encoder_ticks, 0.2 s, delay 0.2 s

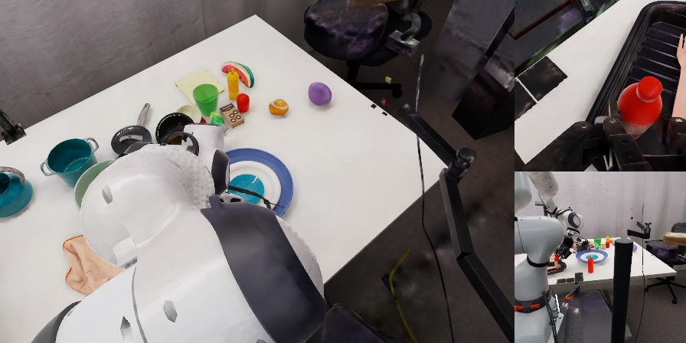R joints 19 30 -37 -119 33 96 5, 397 -32 69, -52 48 -70, 69 72 -2, 31. Camera 142 11 857, 43 -34 -83, -63 -78 -1
2267,2393,1625,695,2421,3143,2106,31

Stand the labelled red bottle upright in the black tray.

2251,2421,1636,706,2450,3154,2085,0
